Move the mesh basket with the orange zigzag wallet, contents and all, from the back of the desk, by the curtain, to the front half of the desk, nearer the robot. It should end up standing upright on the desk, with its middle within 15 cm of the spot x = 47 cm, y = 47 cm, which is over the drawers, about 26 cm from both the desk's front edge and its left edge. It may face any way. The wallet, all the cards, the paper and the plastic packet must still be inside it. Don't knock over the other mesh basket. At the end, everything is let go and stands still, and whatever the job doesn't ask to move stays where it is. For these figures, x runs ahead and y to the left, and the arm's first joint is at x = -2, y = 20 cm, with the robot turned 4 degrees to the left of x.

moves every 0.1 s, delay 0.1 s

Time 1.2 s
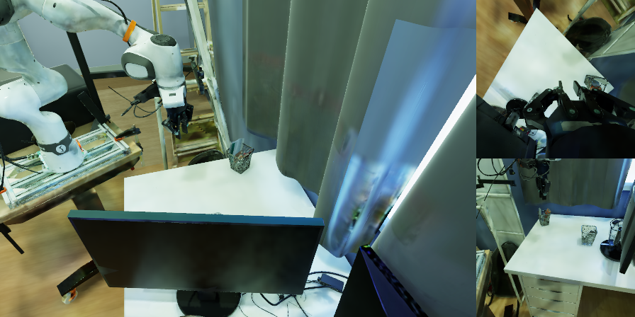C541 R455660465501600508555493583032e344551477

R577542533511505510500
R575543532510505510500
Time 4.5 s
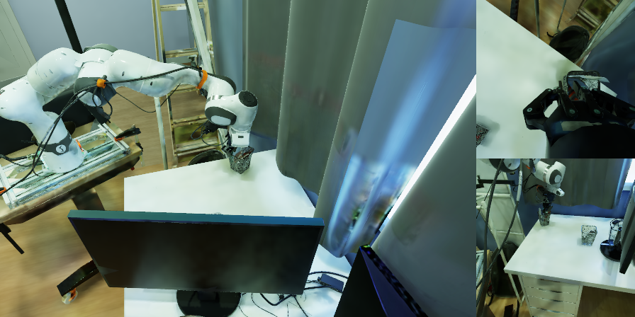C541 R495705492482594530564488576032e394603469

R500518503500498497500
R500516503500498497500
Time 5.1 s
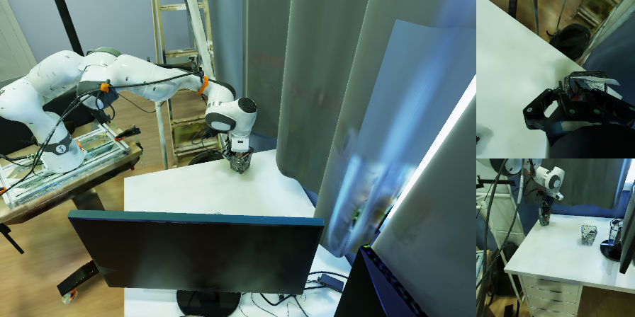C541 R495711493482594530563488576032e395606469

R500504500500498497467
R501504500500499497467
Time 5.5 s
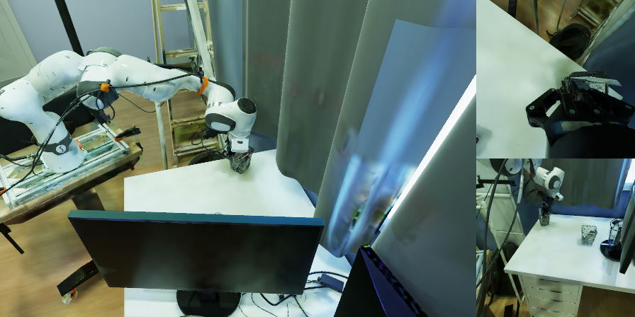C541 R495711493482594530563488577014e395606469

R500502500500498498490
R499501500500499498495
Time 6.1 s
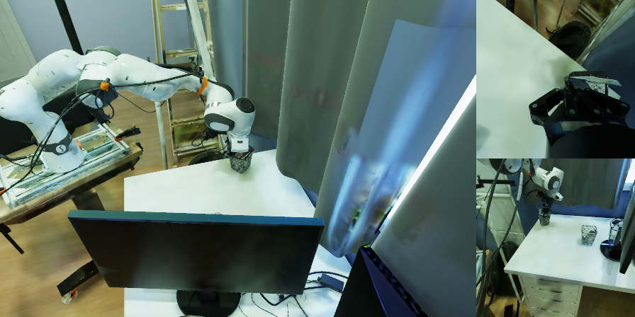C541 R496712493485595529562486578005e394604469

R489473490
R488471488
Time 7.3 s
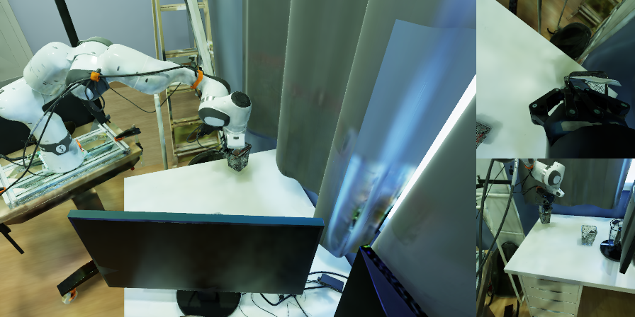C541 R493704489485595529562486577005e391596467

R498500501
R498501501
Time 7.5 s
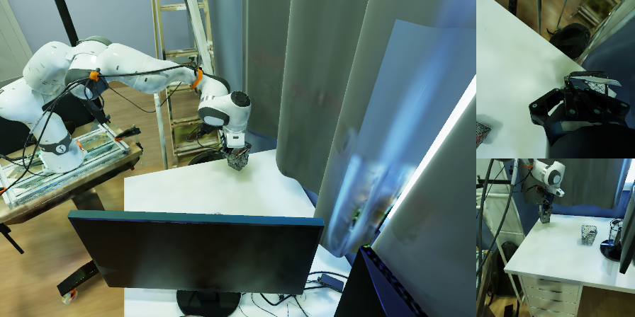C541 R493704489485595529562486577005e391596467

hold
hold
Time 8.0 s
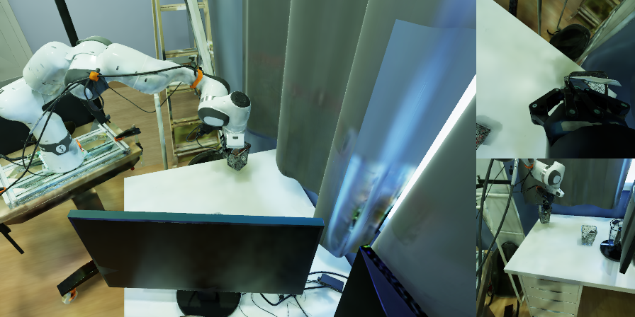C541 R492704490485594529562486577005e391596467

hold
hold
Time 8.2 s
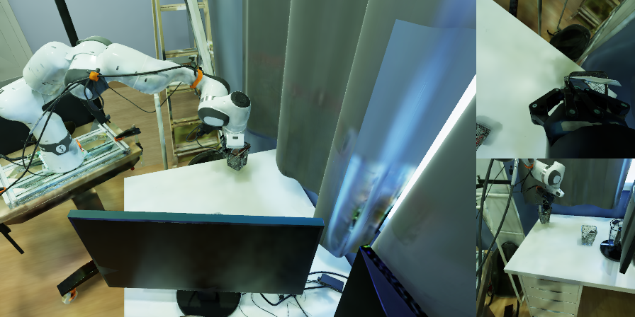C541 R492704490484594529562486577005e391596467

hold
R497500494
R491499488
R481498477
R472497469
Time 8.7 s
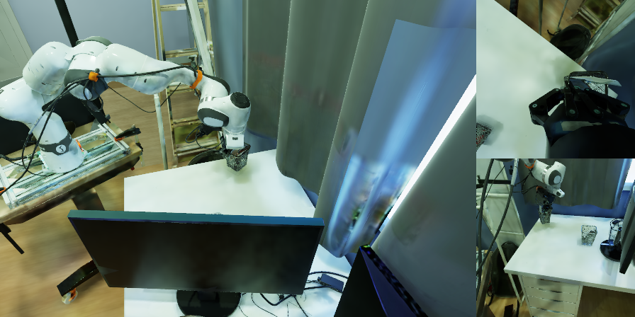C541 R491704487484594530562486577005e390595466

R461495460
R454494454
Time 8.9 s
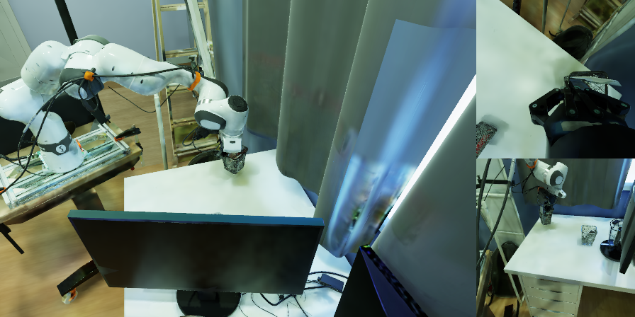C541 R486704481483594530562486577005e388592463

R449494449
R446495447
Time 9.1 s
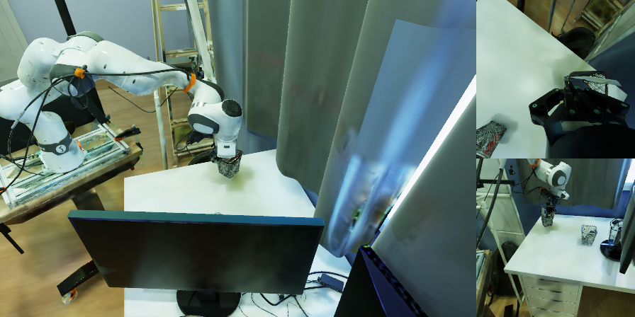C541 R482703476482594531562486577005e385589460

R444495447
R443496447
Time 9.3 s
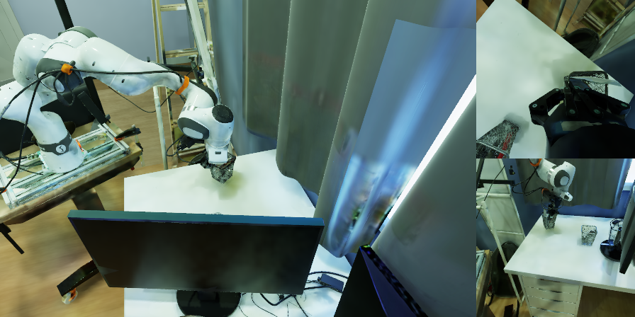C541 R472703465482593531562486577005e380583456

R444497447498500498495
R446498448498500498495
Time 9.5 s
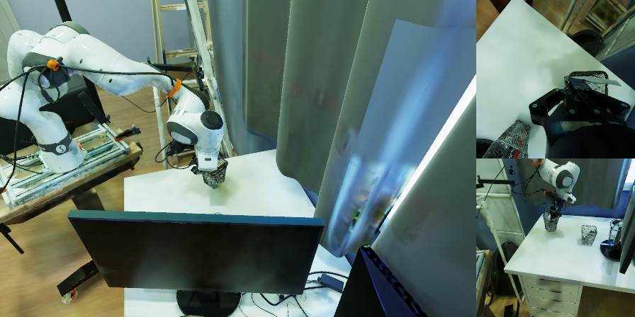C541 R466702459482593532562486577005e376580454

R450499450497501497495
R454499452497501497495
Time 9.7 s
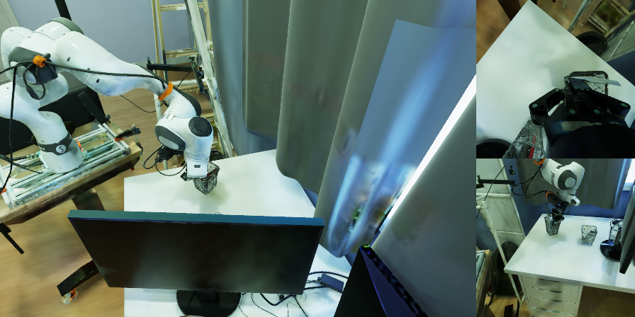C541 R458702451481593532562486577005e372576452

R458501457497501497495
R462501460497500497495
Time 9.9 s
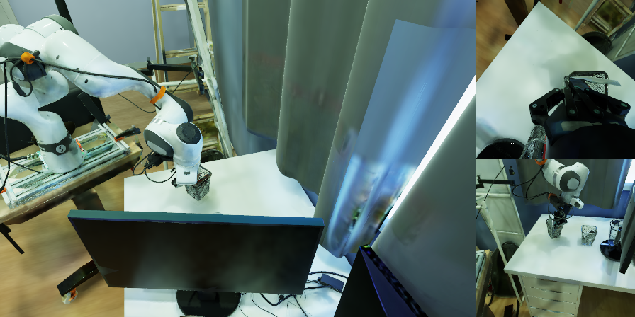C541 R451703444482593532562486577005e368574450

R467504465497500497495
R471506468497500497495
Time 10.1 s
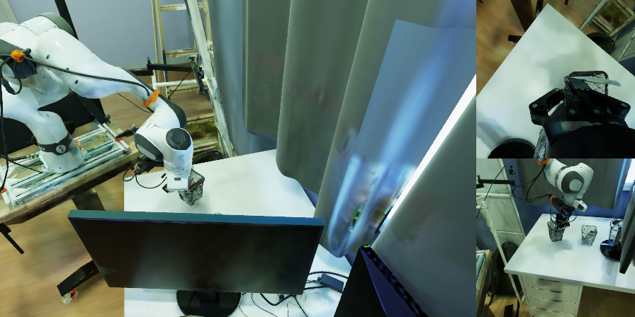C541 R445703438482593532562486577005e365572449

R478511474497501497495
R483515479497501497495
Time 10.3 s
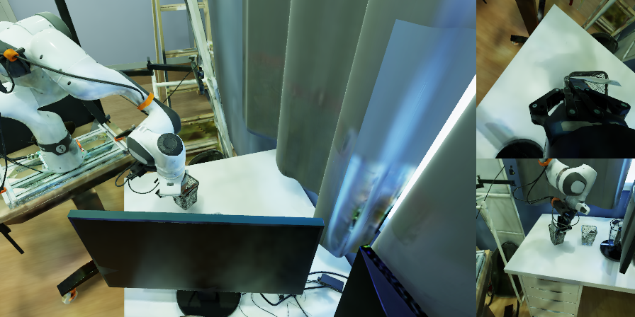C541 R440704432482593532562486577005e363571448

R490518486497500497495
R495519491497500497495
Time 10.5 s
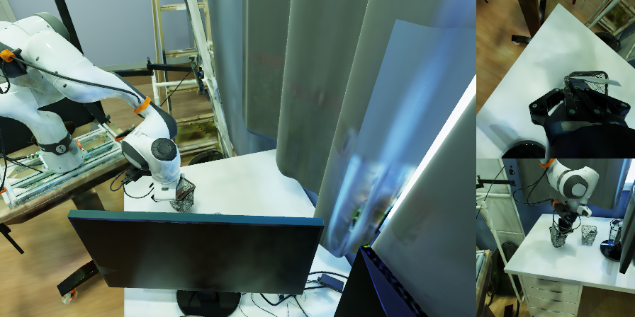C541 R438706430482593532562486577005e363571447

R500517494497500498495
R503516495498500498495
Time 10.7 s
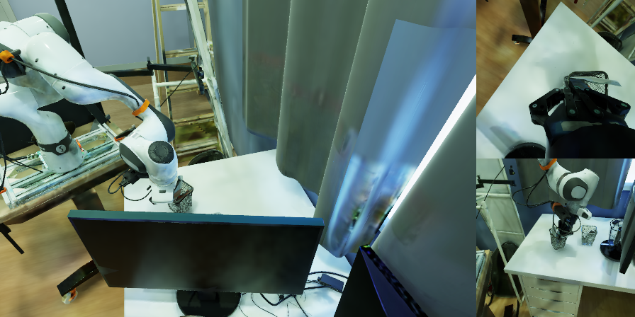C541 R436708430482593532562486577005e363571447

R504513494497500498495
R505510493497500498495
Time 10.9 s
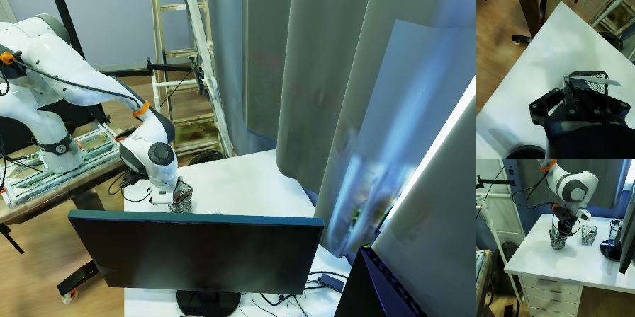C541 R436709430482593532562485577005e363572447

R505508492497500498495
R505506492497500498495
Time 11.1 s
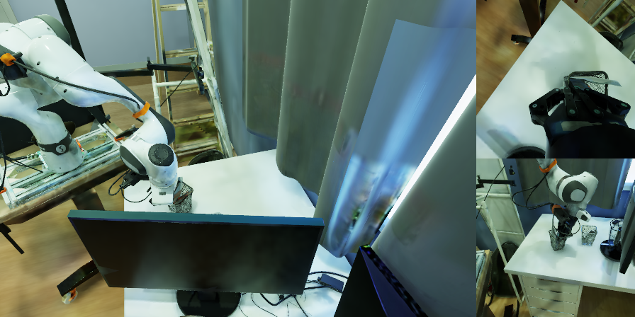C541 R436710430482593532562485577005e363572446

R505506492497500498495
R505506492497500498495
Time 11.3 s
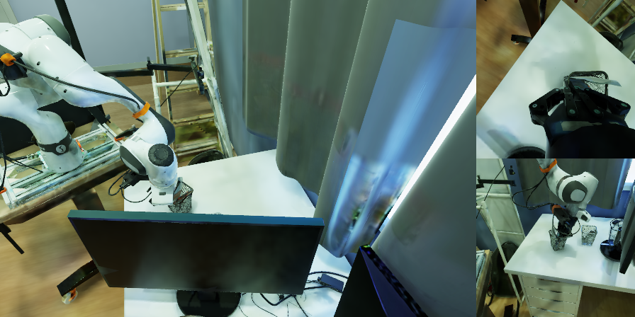C541 R436710430483593532562485577005e363572446

R504506494497500498495
R503504496
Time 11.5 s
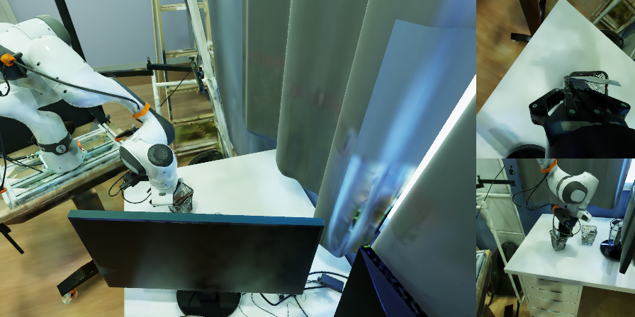C541 R437710429484594531563485577005e363572446

R501503499
hold
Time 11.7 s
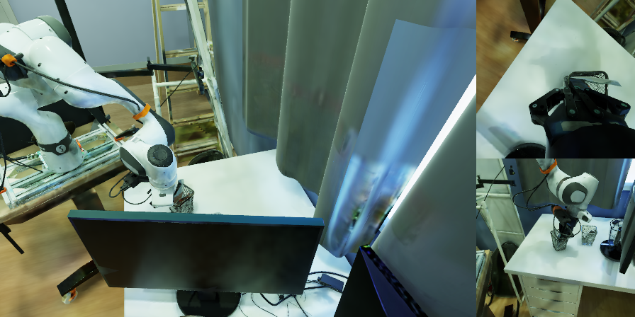C541 R437711429485594530562486577005e364572446

hold
hold
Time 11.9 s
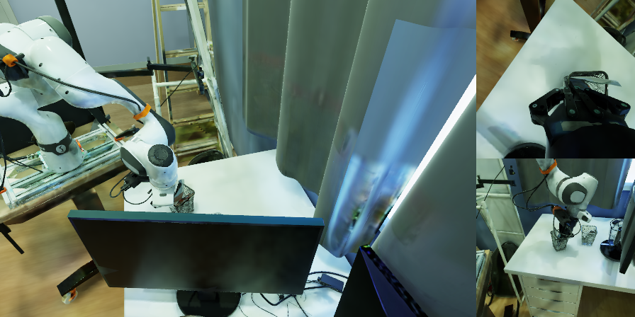C541 R438712429485594530562486577005e364573447

R498499499
R498499499
R498499499
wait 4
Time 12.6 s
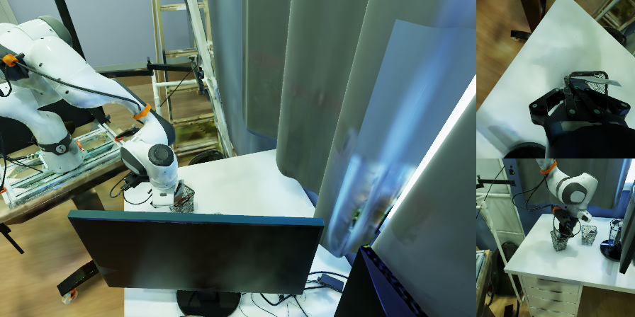C541 R438712429484594530562486577005e364573447

R499499500500500500528
R499499500500500500528
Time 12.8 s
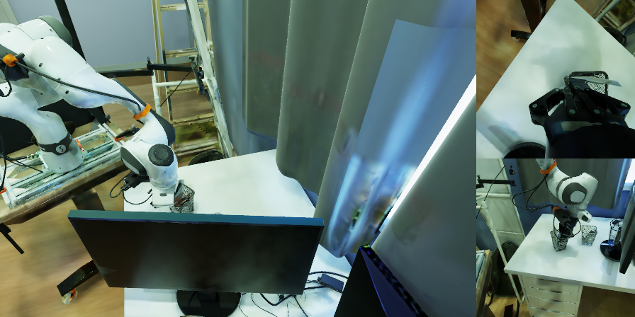C541 R438712428484594529562486577005e364573447

R499499500500500500526
R499499501500500500516
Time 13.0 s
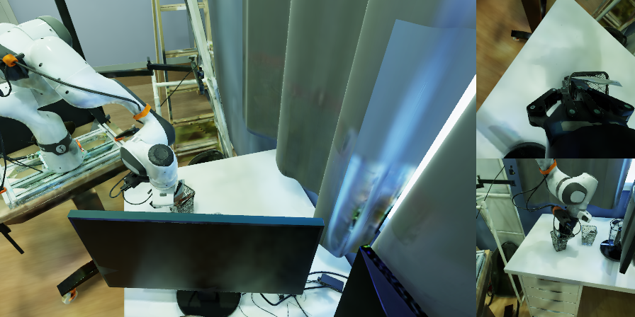C541 R437712428484594529562486577021e364573447

R501494500501500500507
R501490499
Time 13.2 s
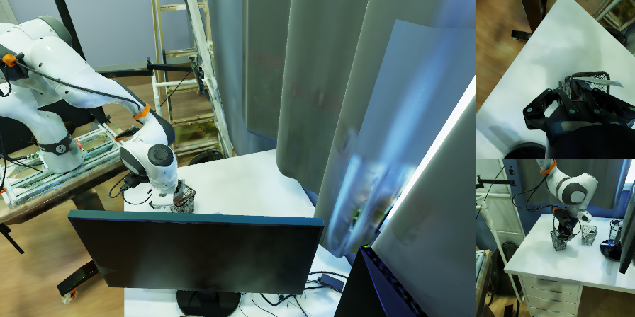C541 R437712428484594529562486577033e364572447

R502481497
R502474496
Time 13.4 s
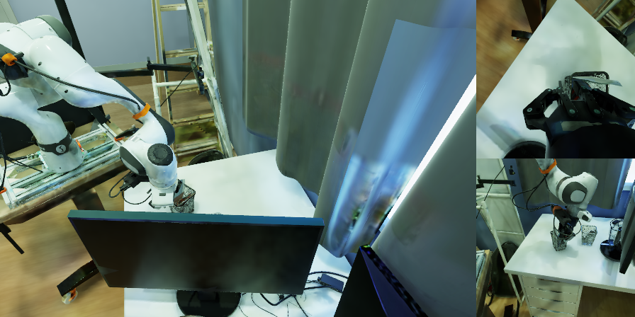C541 R437711428485595529562487577033e364572447

R502464495
R502457494
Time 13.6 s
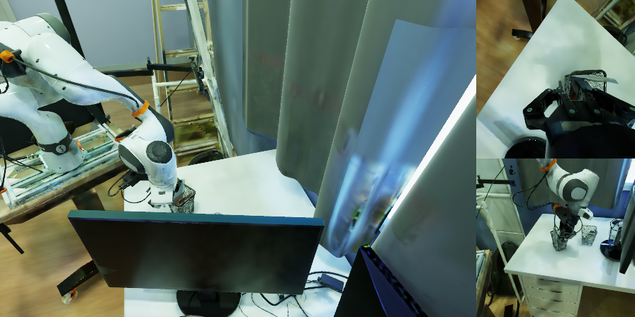C541 R438708426485595528562487577033e362571448

R503455494
R504455495503500501500
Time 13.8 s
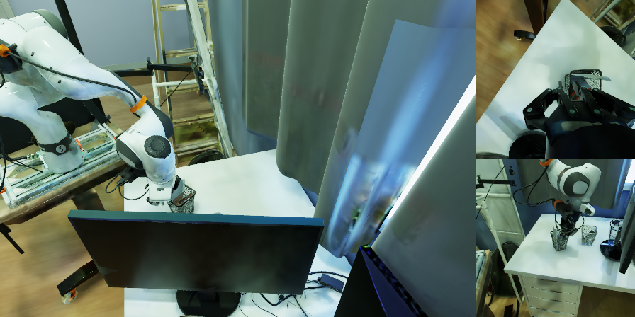C541 R438702425485595527562488578033e361568449

R505463498504500501540
R505470500504500501540
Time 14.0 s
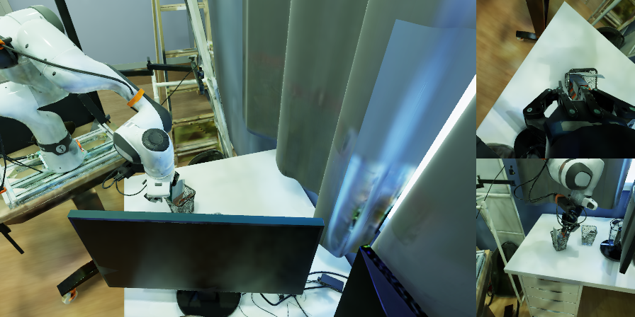C541 R438696423485595526562489578034e359566451

R505481503505500501540
R505489505505500501540
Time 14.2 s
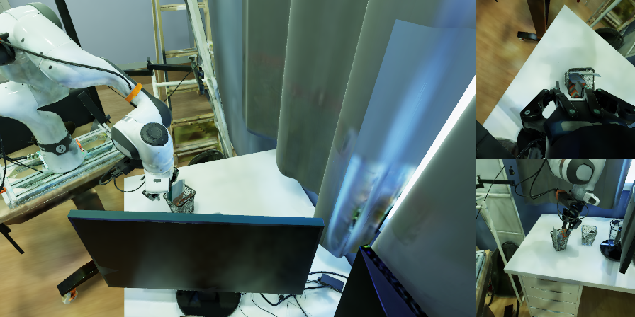C541 R438692422484595526562489578050e358565452

R504494506505500500533
R504496506505500500523
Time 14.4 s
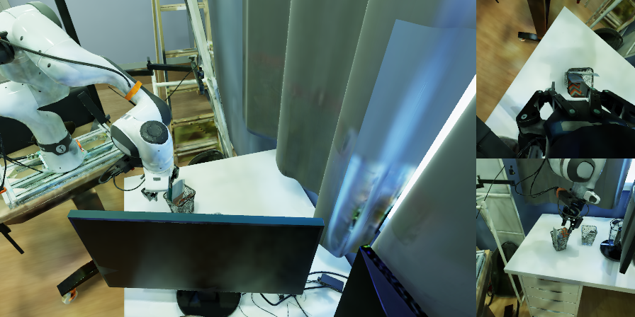C541 R438691422484595526562489578069e357565452

R504496506505500500514
R504496506505500500500
